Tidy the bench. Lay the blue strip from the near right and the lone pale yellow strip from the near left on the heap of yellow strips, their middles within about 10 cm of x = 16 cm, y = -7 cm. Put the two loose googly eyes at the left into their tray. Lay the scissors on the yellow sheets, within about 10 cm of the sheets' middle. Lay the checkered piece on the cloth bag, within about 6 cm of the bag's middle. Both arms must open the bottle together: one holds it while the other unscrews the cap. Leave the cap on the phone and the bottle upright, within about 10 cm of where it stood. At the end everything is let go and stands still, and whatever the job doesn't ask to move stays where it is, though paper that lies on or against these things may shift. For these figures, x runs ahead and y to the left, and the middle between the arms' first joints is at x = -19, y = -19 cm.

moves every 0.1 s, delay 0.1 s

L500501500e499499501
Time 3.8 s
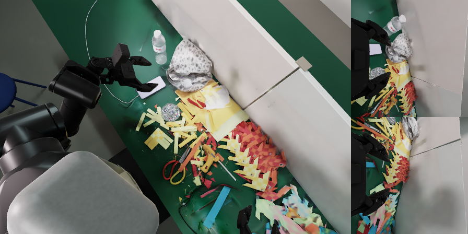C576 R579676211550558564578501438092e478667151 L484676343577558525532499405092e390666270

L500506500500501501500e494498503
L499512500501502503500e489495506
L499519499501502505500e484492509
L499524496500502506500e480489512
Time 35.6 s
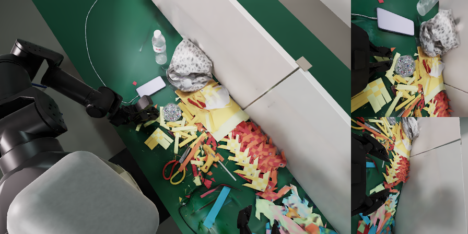C576 R579676211550558564578501438092e478667151 L479733317554579527546499411008e382628326

L499491500498498504493
L504488500495496506493
L506485502493494509493
L512485503493494510493
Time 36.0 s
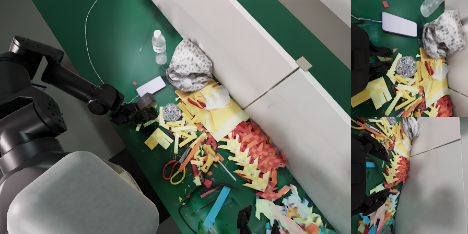C576 R579676211550558564578501438092e478667151 L477731316545586525551498414008e384627328

L516488503492494510493
L518492503492493510493
L518493505492493511493
L519495502492493511493
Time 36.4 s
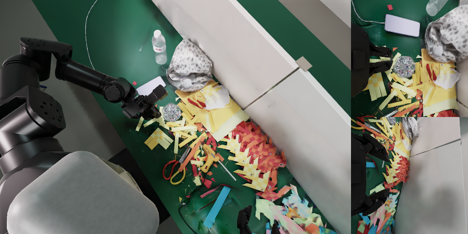C576 R579676211550558564578501438092e478667151 L481728315526595516559498419008e391632329

L519495504492492511493
L518496502491492511493
L518496504492493511493
L517501502494495508493
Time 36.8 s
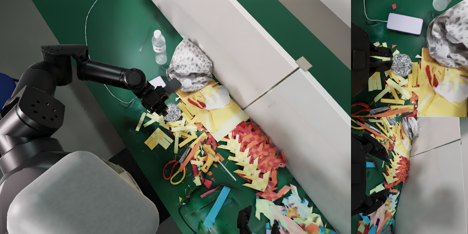C576 R579676211550558564578501438092e478667151 L486727315507600505568499427008e404639329

L518506502496496505493
L512509500498498503493
L510508500
L505505500500500500521e507494505
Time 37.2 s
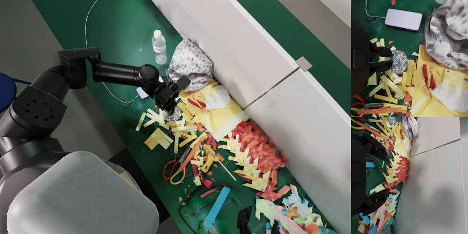C576 R579676211550558564578501438092e478667151 L492729316500600500572500430008e414643328

L502501500500500500521e504491507
L495494502501500500517
L492489498500500500507
L483489496500496500500
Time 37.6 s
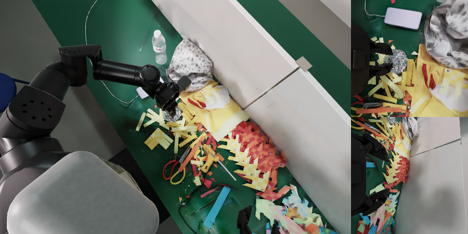C576 R579676211550558564578501438092e478667151 L492729315500600500572500430027e414640330

L476490495500493500500
L468496492500492501500e470483506
L467499492500490500500e470481505
L464501491500490501500
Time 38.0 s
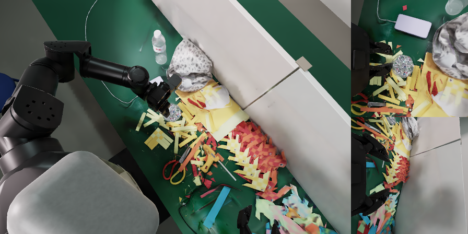C576 R579676211550558564578501438092e478667151 L483726314501600500579499439028e405636331

L463502490500490501500
L466501490500490500500
L469501491500491501500
L478500494500495501500
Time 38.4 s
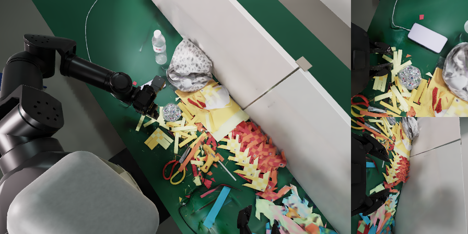C576 R579676211550558564578501438092e478667151 L469726310500600500588500452028e393629332

L483500495500496500500
L484500497500495500500
L485500496499496501500
L488500496500497501500
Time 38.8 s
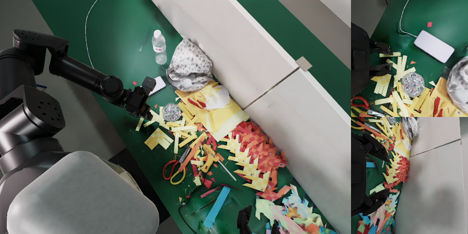C576 R579676211550558564578501438092e478667151 L463726308500600500591500459028e388625332

L490500497500497500500
L492501497
L493501498
L494500498500498500500
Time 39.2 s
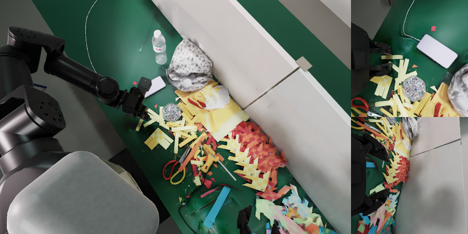C576 R579676211550558564578501438092e478667151 L459727308500600500593500462028e386622332

L494500498
L493500498500498500500
L494500498
L496500498
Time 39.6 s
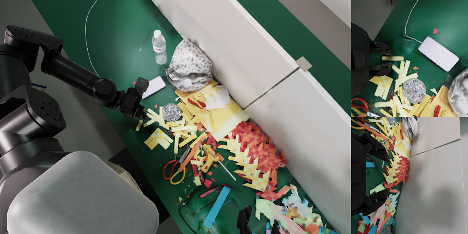C576 R579676211550558564578501438092e478667151 L457727307501600500594500465028e385621332

hold
hold
hold
L499505500
L500511500
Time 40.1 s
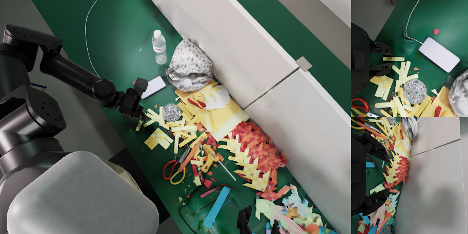C576 R579676211550558564578501438092e478667151 L457727307501600500594500465028e385621332

L500517499
L500519498
L499514498
L499509499
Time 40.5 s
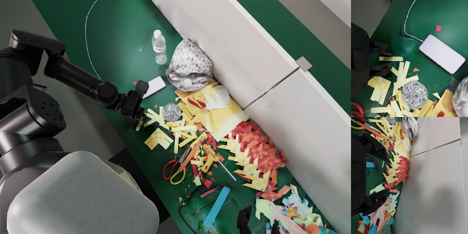C576 R579676211550558564578501438092e478667151 L457733307501600500594500465028e386624331

L500504500500500501472
L499502500500500501472
L501502499499500499481
L501501499499500499484
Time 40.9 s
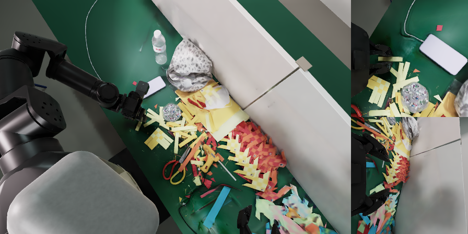C576 R579676211550558564578501438092e478667151 L457734307500600500594500465017e386625330

L499501499500500500484
L499501499500500501484
L499493499
L499484500
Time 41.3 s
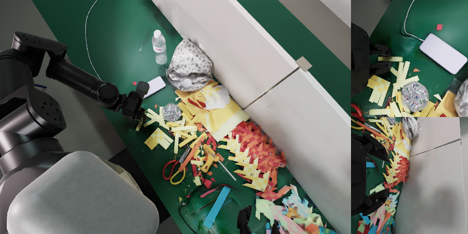C576 R579676211550558564578501438092e478667151 L457734306500600500594500465017e386625330

L501478502
L503477503
L502486502
L503494502
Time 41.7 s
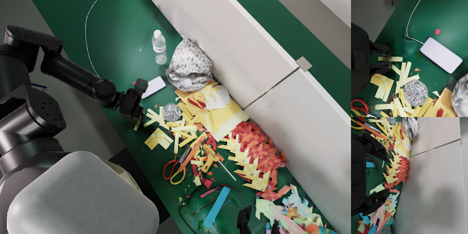C576 R579676211550558564578501438092e478667151 L456727306499600500594501465017e385621332

L502498501
L502498501
L502498501
L502498501
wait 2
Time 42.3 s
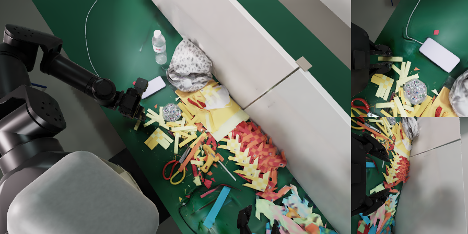C576 R579676211550558564578501438092e478667151 L456726307499600500594500465017e385620332

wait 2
L506499499
L512499498500501500490
L524499496500503499490
L531498496500504499490
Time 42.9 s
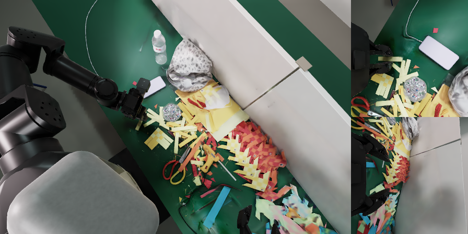C576 R579676211550558564578501438092e478667151 L460725306499600500593501464017e387623331

L537498496500505499490
L537498496500505499490
L538498495500505499490
L537499495500505499490
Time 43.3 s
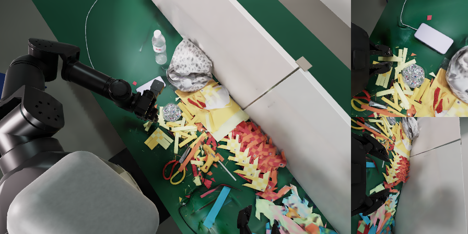C576 R579676211550558564578501438092e478667151 L473724304499600500590501457017e396634330

L537500495499505499490
L536500495500505500490
L537500495500505500490e537509500
L537501494500505499490e538504502
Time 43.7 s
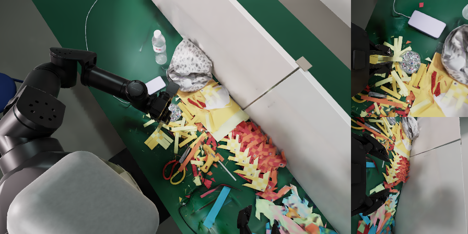C576 R579676211550558564578501438092e478667151 L487724302499600500587500451017e408641328

L535501497500505500490
L534502494500506500490
L530507496500504500490
L523513496e527499498
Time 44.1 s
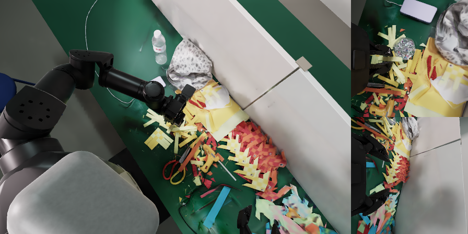C576 R579676211550558564578501438092e478667151 L502725301500600500583500445017e422643328

L514513498e519496501
L508511500
L503507499500501500514
L500502499500501500510
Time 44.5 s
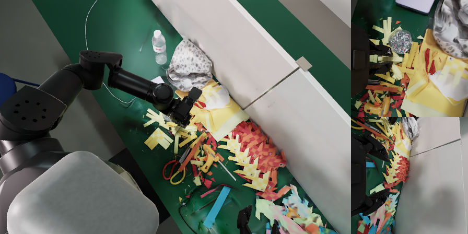C576 R579676211550558564578501438092e478667151 L507729300500600500583500444017e429643327

L496495499500501500507e500490507
L492490498e497487510
L483490496
L474492491501502500500
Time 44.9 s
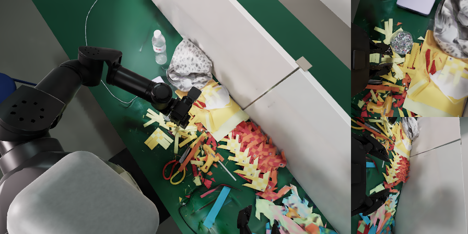C576 R579676211550558564578501438092e478667151 L505726299500600500583499444025e428640329

L467498488500504501500
L465501487500504501500
L464503489500504500500e477489507
L464503487499504500500e477488507
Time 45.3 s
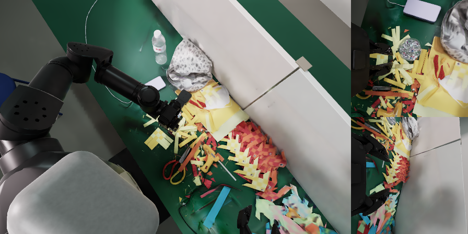C576 R579676211550558564578501438092e478667151 L493725295500600500580500440025e419638331

L465503490500503501500
L469502489500503501500
L477502491
L481502493499502500500
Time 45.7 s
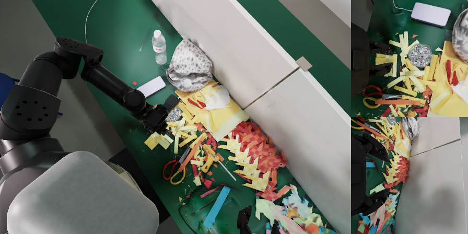C576 R579676211550558564578501438092e478667151 L481725291500600500577500437025e411634333

L483502494
L483502494
L487501494500502500500
L489501496e498494503
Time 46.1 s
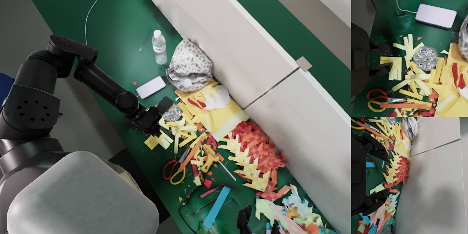C576 R579676211550558564578501438092e478667151 L475726290500600500576500435025e406633334

L492501497e500495503
L494501498
L495501497
L494501497
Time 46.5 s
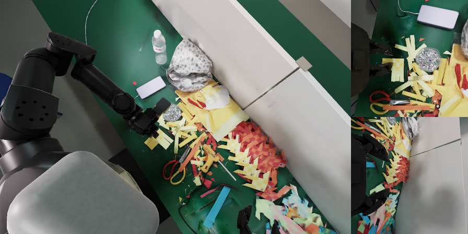C576 R579676211550558564578501438092e478667151 L472726289501600500576500435025e405631334

L493501497
L493501497500501501500
L495502498
L497501499
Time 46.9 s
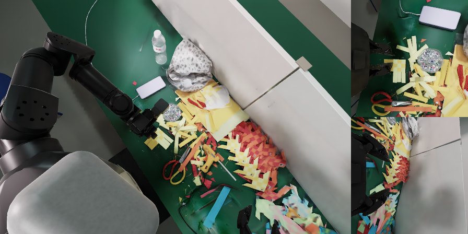C576 R579676211550558564578501438092e478667151 L470726288500600500575500434025e404631334

L498501499
L499501499
L499501499
L499501499
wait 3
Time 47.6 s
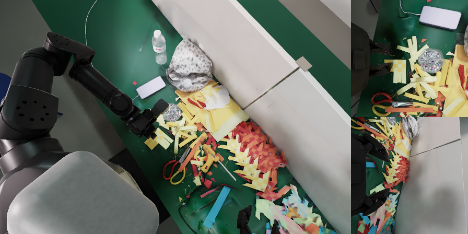C576 R579676211550558564578501438092e478667151 L470726288500600500575500434025e404631334

hold
L501506499
L501512498
L500516498
L500518498
L500514499
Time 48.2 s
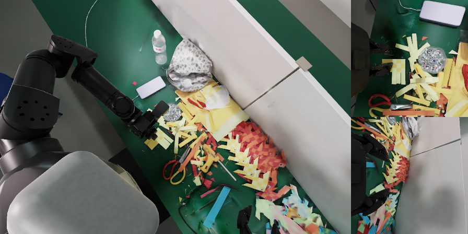C576 R579676211550558564578501438092e478667151 L470731287500600500575500434025e405633333

L499509499
L500504500500500500475
L500501500500500500475
L497501502500500501484
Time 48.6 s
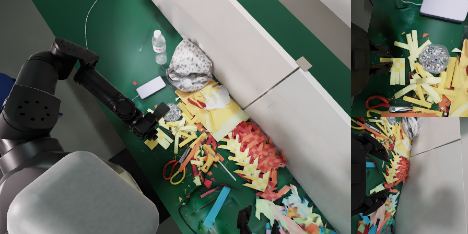C576 R579676211550558564578501438092e478667151 L471734286501600500575499434013e406635332

L497502503500500501493
L497501503500500501493
L497501502501499501493
L498492502
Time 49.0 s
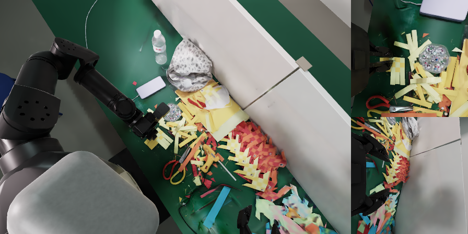C576 R579676211550558564578501438092e478667151 L471734286500600499575499434008e406634333

L498482502
L502464500
L505452500
L507448500
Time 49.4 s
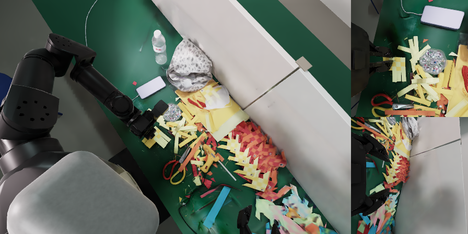C576 R579676211550558564578501438092e478667151 L469725287498600500575502434008e404631334

L506448500
L506458500
L506469500
L504484500
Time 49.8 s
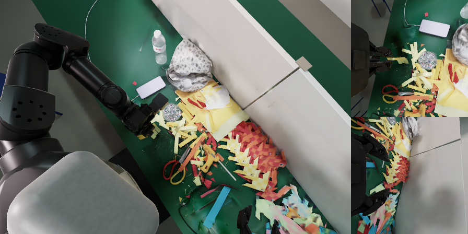C576 R579676211550558564578501438092e478667151 L469707287498600500575501434008e403625337

L504494500
L502498499
L502498499
L502498499
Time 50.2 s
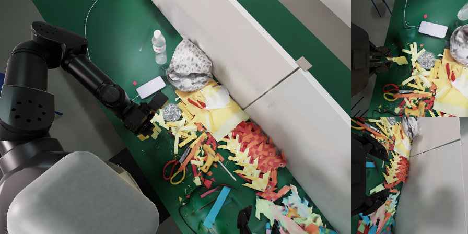C576 R579676211550558564578501438092e478667151 L470705287499600500575501434008e402624337

L502498499
L502498500
hold
hold
